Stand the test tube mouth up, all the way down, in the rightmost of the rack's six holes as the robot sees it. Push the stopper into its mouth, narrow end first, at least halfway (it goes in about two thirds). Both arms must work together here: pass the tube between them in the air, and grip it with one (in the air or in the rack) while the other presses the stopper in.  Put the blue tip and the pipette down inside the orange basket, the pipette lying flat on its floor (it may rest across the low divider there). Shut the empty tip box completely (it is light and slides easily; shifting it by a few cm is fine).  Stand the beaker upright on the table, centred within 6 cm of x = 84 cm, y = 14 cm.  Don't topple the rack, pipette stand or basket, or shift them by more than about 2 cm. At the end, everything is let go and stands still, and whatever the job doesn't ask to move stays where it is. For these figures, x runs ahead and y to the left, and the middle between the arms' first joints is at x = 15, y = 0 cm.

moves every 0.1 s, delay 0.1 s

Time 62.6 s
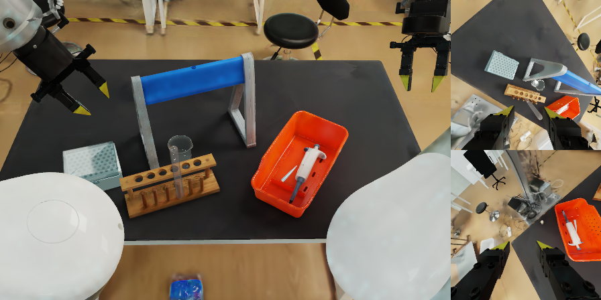C551 R605635401501579439424540551046e610526333 L441633388538591513568462563044e372548266

L515443495496492485500
L514444496497492485500
L507466498499495492500
L501488500
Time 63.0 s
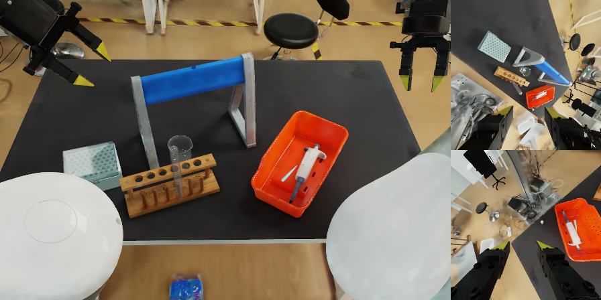C551 R605635401501579439424540551046e610526333 L447612387555583513552454572048e374550259

hold
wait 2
R487508505500499502500e500503506
R451527515501497506500e498512521
R399551521502494512500e495524540
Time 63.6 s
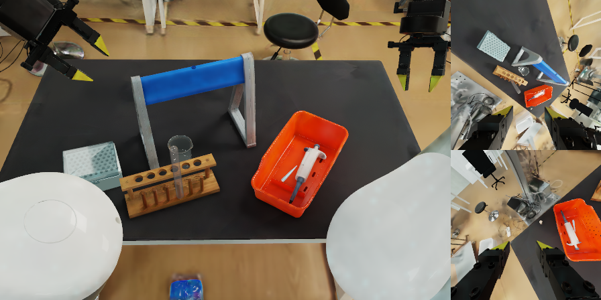C551 R602637404499580440424538552046e610528335 L447611387555582514551454572048e374550258

R348566514500491518500e490536556
R391544499497493513500e491526541
R376540486496493514500e486531544
R340537482497499519500e480540550
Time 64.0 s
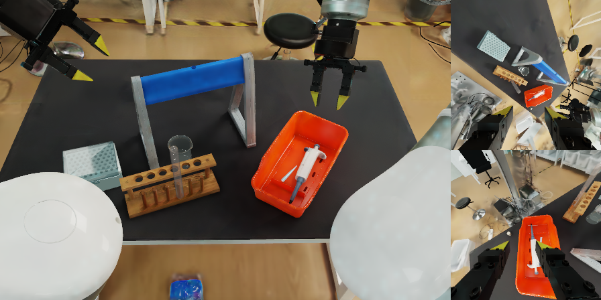C551 R557656410488580442415522548046e607538351 L447611387555582514551454572048e374550258

R377526473495495515500e483532540
R380518454492494514500e478533538
R370506458493502515500e475536537
R406503459493498511500e480527528
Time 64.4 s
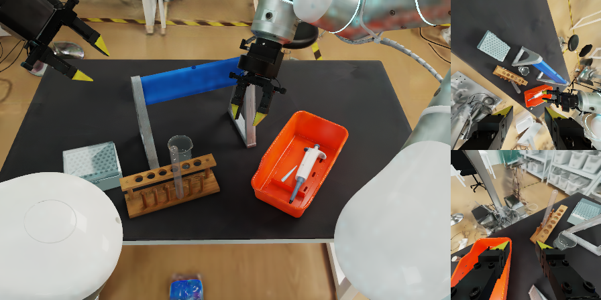C551 R507664403470574439413506549046e601549365 L447611387555582514551454572048e374550258

R428500455492496508500e481522522
R447496476495501506500e487516515
R467497480497499504500e491510509
R490499490
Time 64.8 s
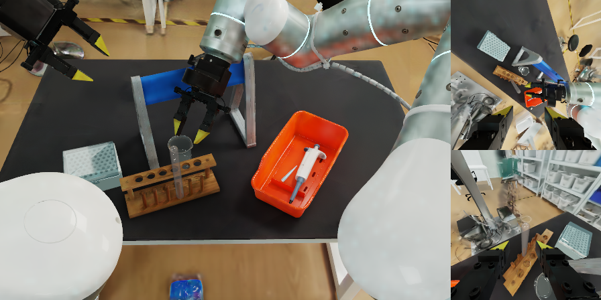C551 R479664389464565433412500548046e594558373 L447611387555582514551454572048e374550258

hold
hold
hold
R498502498500500500488
R496504495500500500488
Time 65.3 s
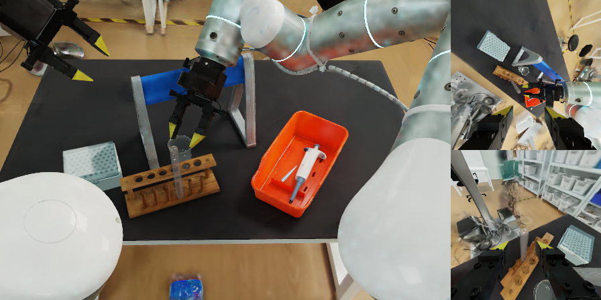C551 R478664388463564432412500548044e594558374 L447611387555582514551454572048e374550258

R496506492500500500492
R496506491
R497505491
R496505493
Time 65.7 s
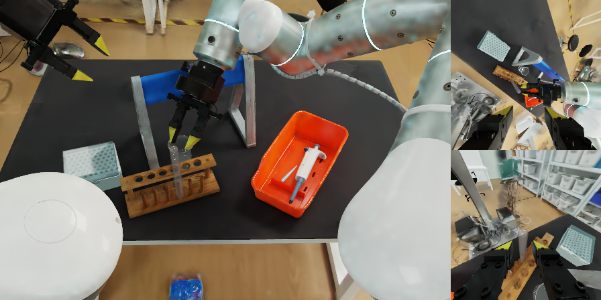C551 R477665387463564433412499548035e593559374 L447611387555582514551454572048e374550258

R497504493
R497504493
R498504494
R498503494
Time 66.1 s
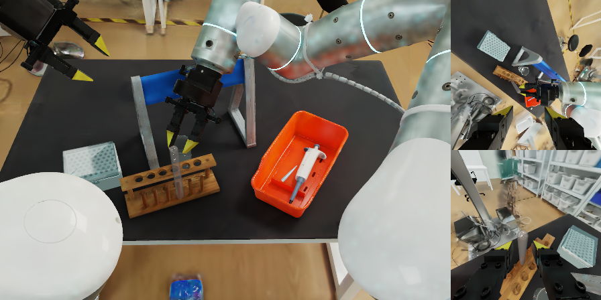C551 R475667385463564433412499548035e593559374 L447611387555582514551454572048e374550258

R498503495
R497503495
R497503495
R498503494
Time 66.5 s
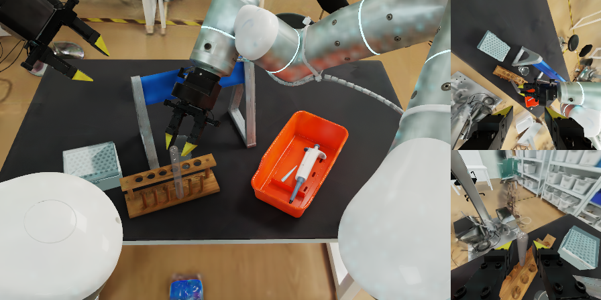C551 R475668384463564433412499548035e592560375 L447611387555582514551454572048e374550258

R498503495
R498503495
R498503495
R498503494
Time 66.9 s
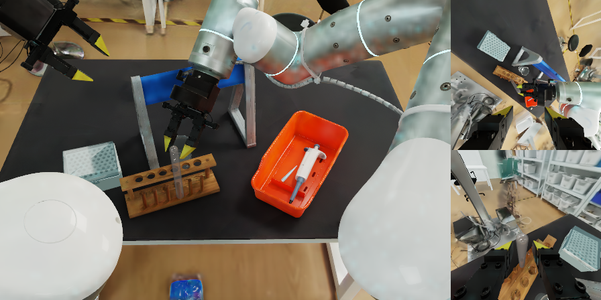C551 R474669383463564433412499548035e592560375 L447611387555582514551454572048e374550258

R498503495
R498502496499499500466
R499501498499499500466
R500501499500500500479
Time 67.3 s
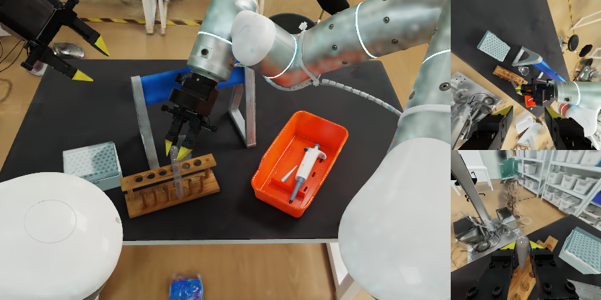C551 R474669381463564432412500547020e592560375 L447611387555582514551454572048e374550258

R500501500500500500482
R500501499500500500482
R500500499500500500482
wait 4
R500494500
R500487500
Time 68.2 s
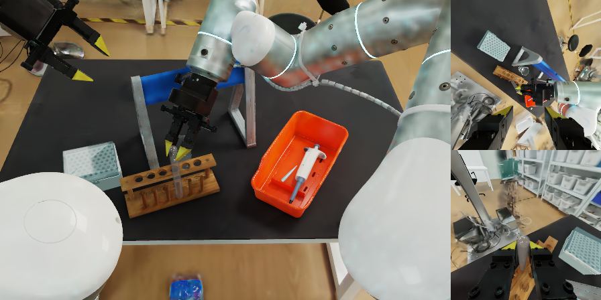C551 R473669381463564432412500548019e592560375 L447611387555582514551454572048e374550258

R500477501
R499471502
R499467502
R498465502
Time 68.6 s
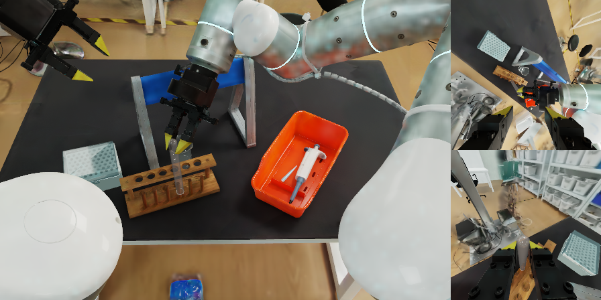C551 R474661381464564432412501548019e595558373 L447611387555582514551454572048e374550258

R499457501
R500451501502499501490
R505447494508495503490
R508446487512491505490
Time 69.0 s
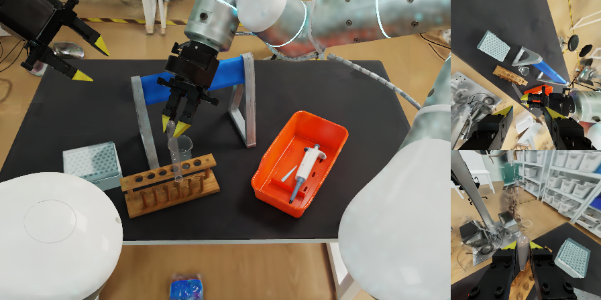C551 R475646380465565432411500546019e600554368 L447611387555582514551454572048e374550258

R511443480514490506490
R511443480515489507490
R507463487509493504490
R501483496503498502490
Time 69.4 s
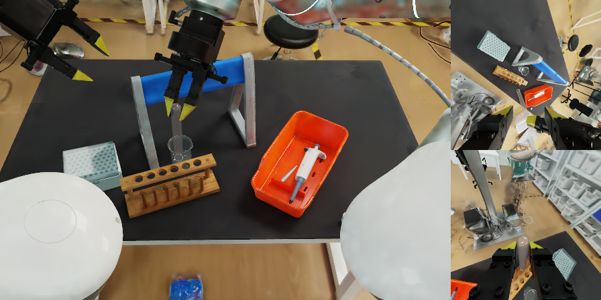C551 R479627373469574440406487533019e608548359 L447611387555582514551454572048e374550258

R500497499
hold
hold
hold
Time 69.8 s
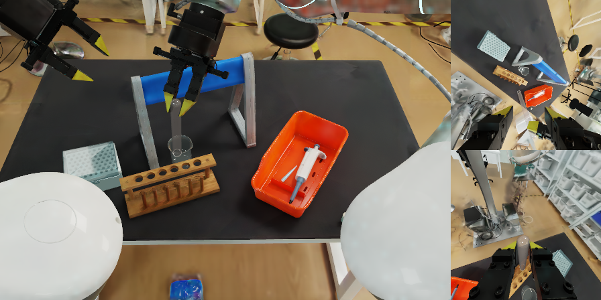C551 R479625373469574441406486532019e610547358 L447611387555582514551454572048e374550258

R501501501502499501490e501500499
R503506504506497503490e505501497
R506513508511495505490e509502494
R509519512516492507490e514503491
R512523514521489509490e518504488
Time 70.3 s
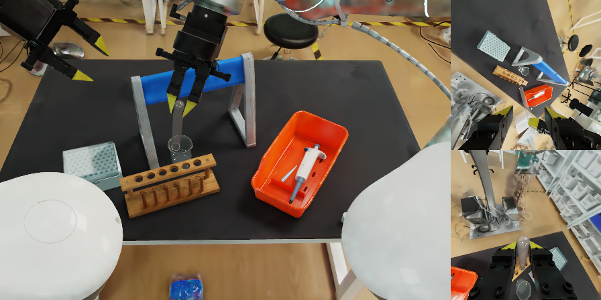C551 R480629375468579448406477523019e612548356 L447611387555582514551454572048e374550258

R514523515525486510490e521506485
R515522515528483510490e524507482
R514518514530480511490e525509481
R513514511531477511490e526511480
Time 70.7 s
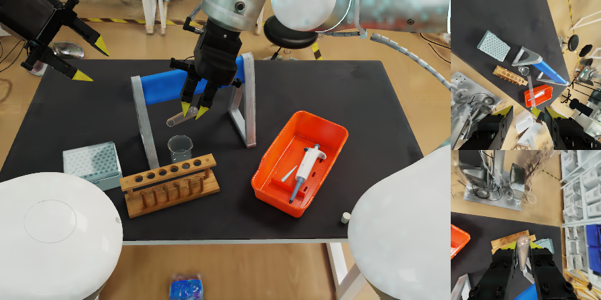C551 R485638384464589474409460488019e620550351 L447611387555582514551454572048e374550258

R511510507531476509490e526512479
R508505503531476508490e524513479
R505499499531476508490e523513479
R503495494529477507490e522513479
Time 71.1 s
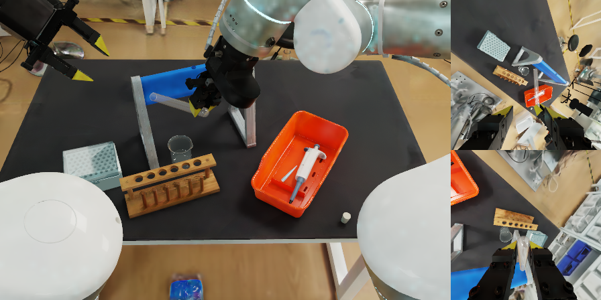C551 R488640388455589503429466438019e629555343 L447611387555582514551454572048e374550258

R502493490527479506490e519513480
R500491488524482505490e517512483
R500492487519485503490e513511486
R499493489514489502490e509508490
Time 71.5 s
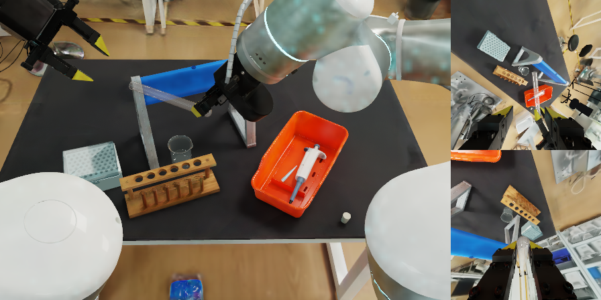C551 R488637386445580521454491412019e636560337 L447611387555582514551454572048e374550258

R499495493508494502490e506505494
R500498496503498501490e502502497
hold
hold
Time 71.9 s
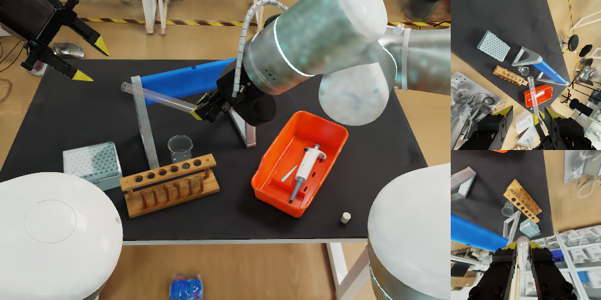C551 R488635384441577525461500408019e639562334 L447611387555582514551454572048e373551258

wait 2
L508513504499498497500e491511509
L530540511496494489500e474536527
L556558509493493482500e463557544
L559551498493496484500e470552540
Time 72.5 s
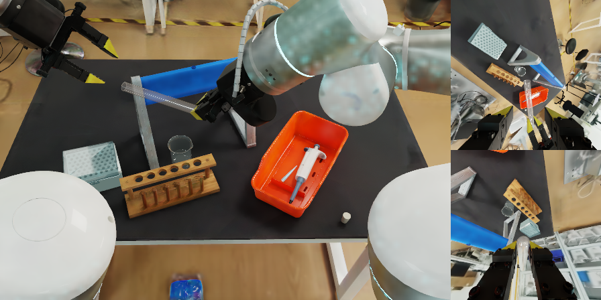C551 R488635383441577525461500408019e639562334 L453619391561577518540450577048e369557263

L536525493496501492500e487526522
L512507496499502497500
hold
hold
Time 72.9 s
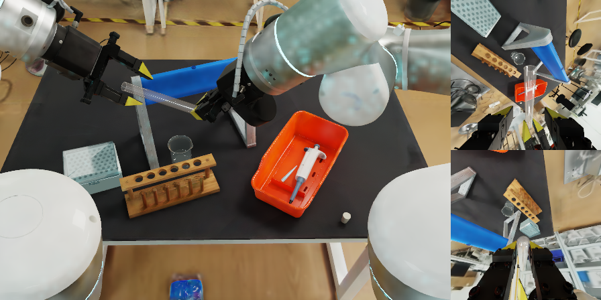C551 R488635384441577525461500408019e639562334 L465628390569571515535450579048e362569271

hold
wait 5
L503502501500500500486
L506505501500500501486
L508507500499500501491e502490509
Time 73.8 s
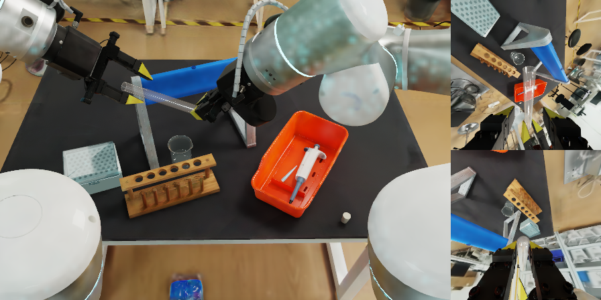C551 R488635384441577525461500408019e639562334 L465629391569571515534449579039e362569272

L508507500e503488509
L508507499
L507506498
L506505499
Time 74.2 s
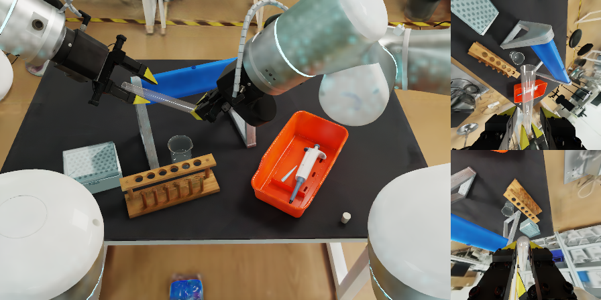C551 R488635384441577525461500408019e639562334 L468631391569571515534450580034e362566276

L505505499e503491506
L505505499e503489506
L505505498
L505504498
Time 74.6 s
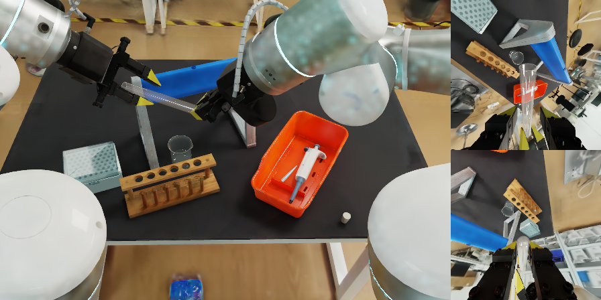C551 R488635383441577525461500408019e639562334 L469632392569571515534450580034e363564278

L504503499
L504504499
L505504499e503491505
L505504499e504490506
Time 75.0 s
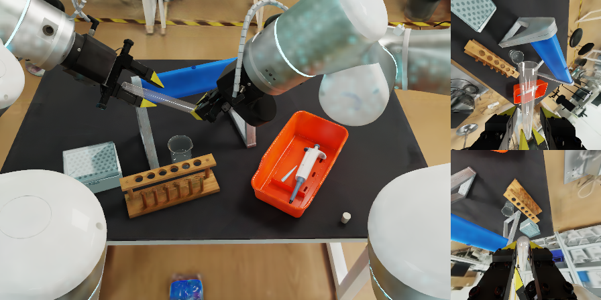C551 R488635383441577525461500408019e639562334 L470633392569571515534450580034e363564279

L505504497
L505504498
L504503499
L504503499
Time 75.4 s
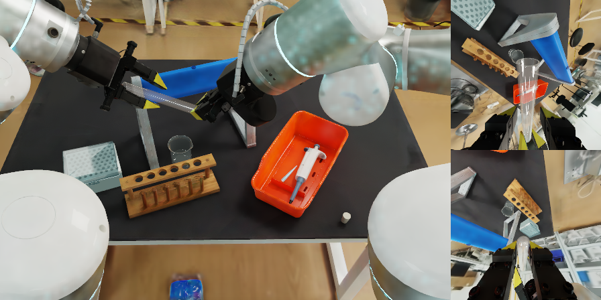C551 R488635383441577525461500408019e639562334 L472635392569571515534450580034e363562281

L503502499500501500465
L502502498500501500465e502495502
L501501499500500500479e502494501
L501500499500500501481
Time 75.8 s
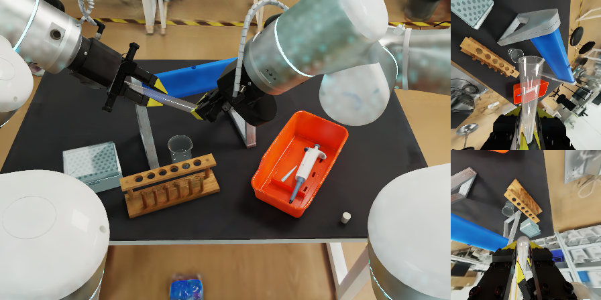C551 R488635384441577525460500408019e639562334 L472635392569571515535450579019e364561282

L501500499500500501481
L501500499500500500481
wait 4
R499500500500500500526
R499500500500500500526
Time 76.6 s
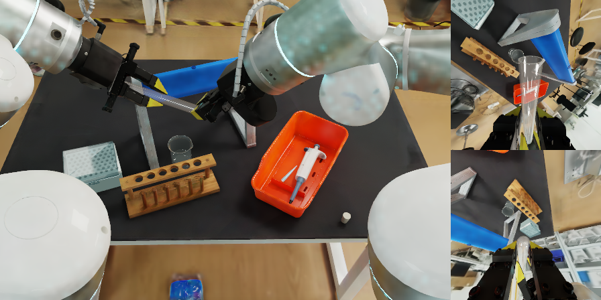C551 R488635384441577525460500408021e639562334 L472635392569571515535450579019e364560282

R499500500500500500521
hold
hold
hold
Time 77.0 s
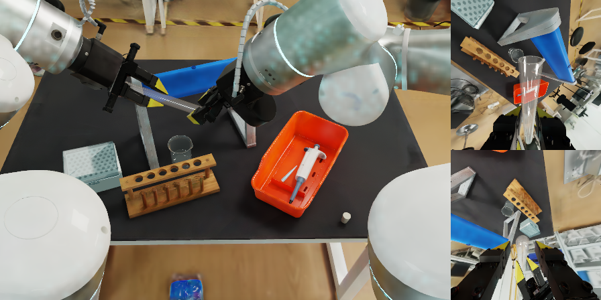C551 R488635383441577525461500408044e639562332 L473635392569571515535450579019e364560282

hold
R517487494
R534473488
R544463496497507499500
R546461506495513497500
R546460516495515495500
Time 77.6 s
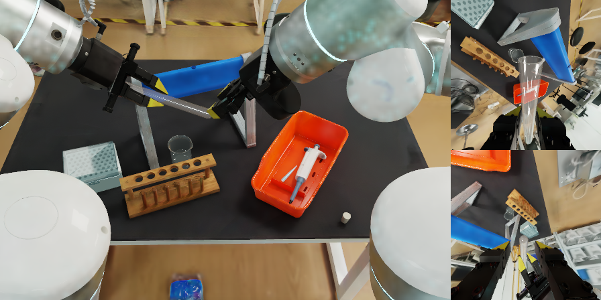C551 R500626381444579523457496410044e645560315 L473635392569571515535450579019e364560282

R546459520495516494500
R546459522495516494500
R546458524495516494500e491477461
R529472518498510496500e495488478
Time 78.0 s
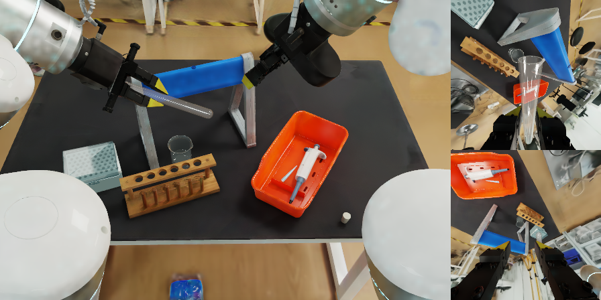C551 R517613386456587524439490422044e645551297 L473635392569571515535450579019e364560282

R512484512502504499500
R503497502
hold
hold
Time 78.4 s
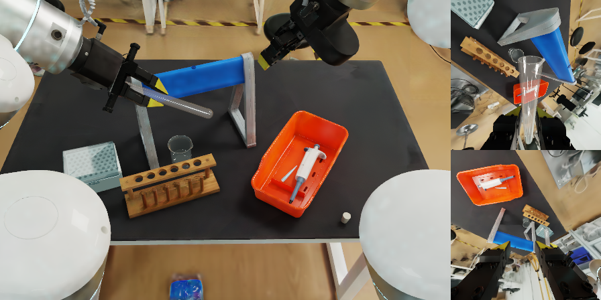C551 R522608389459587526434492425044e644549292 L473635392569571515535450579019e364560282

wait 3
R505506502499502500500e501502500
R518520507496508499500e504508499
R536542512492517499500e509517497
R553563515489524499500e512526495
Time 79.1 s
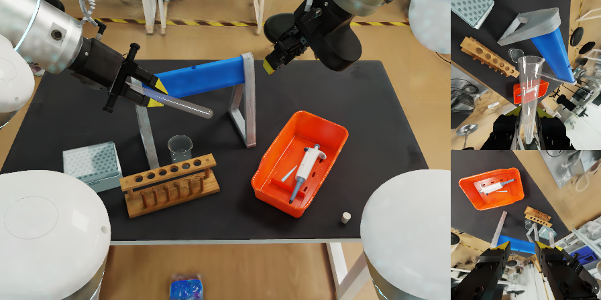C551 R526613391463589527428490432044e645551291 L473635392569571515535450579019e364560282

R565584509485529498500e514532492
R571601498483532497500e515536491
R571613484482533495500e514539490
R567619469481532494500e512540490
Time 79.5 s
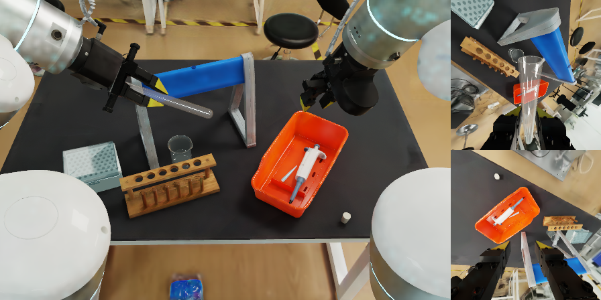C551 R551646394478595523406486470044e650564289 L473635392569571515535450579019e364560282

R559616456481529493500e510538490
R550606447483526493500e508534490
R538590446486521493500e505529490
R527569452489515495500e504522493
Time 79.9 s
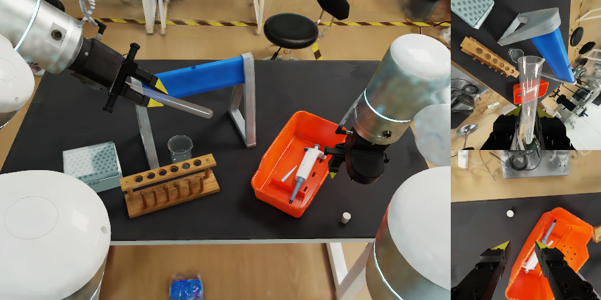C551 R574688379495600508401494512044e654577285 L473635392569571515535450579019e364560282

R515542468493508497500e502513496
R507518485496503499500e501506498
R502505496
hold
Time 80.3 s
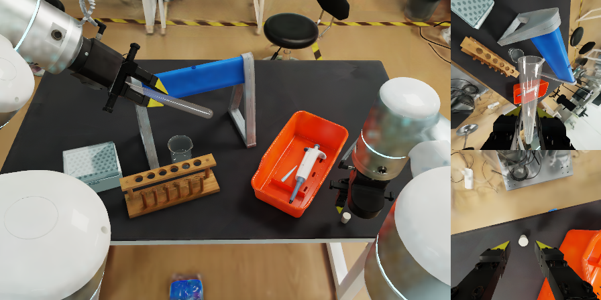C551 R579703368499600500402500522044e655583283 L473635392569571515535450579019e364560282

hold
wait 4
R500503500500500500486
R499505500500500500487
R499506499500500500492
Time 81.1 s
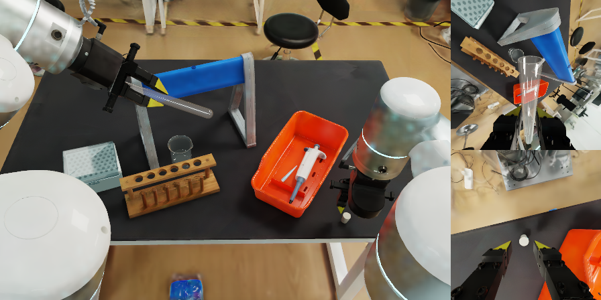C551 R579704368499600499403499522036e655583283 L473635392569571515535450579019e364560282

R499505499
R499504500
R499504500
R499505500
